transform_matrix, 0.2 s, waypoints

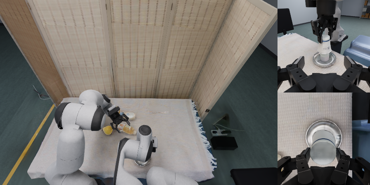R 227 -111 138, 2 0 -100, -100 5 -2, 55. L 374 27 179, -67 -68 -30, -71 71 0, 85. Camera -125 -69 1141, 67 0 -74, 3 -100 3
right matrix: -0.054 -0.998 0.015 0.227 -0.999 0.054 -0.005 -0.111 0.004 -0.016 -1.000 0.138; gripper: 0.055
left matrix: -0.215 -0.709 -0.672 0.374 -0.215 0.706 -0.675 0.027 0.953 -0.001 -0.304 0.179; gripper: 0.085

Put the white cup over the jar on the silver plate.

right matrix: -0.044 -0.999 -0.002 0.227 -0.999 0.044 0.004 -0.110 -0.004 0.003 -1.000 0.115
left matrix: -0.215 -0.708 -0.673 0.374 -0.216 0.706 -0.674 0.027 0.953 0.001 -0.305 0.179
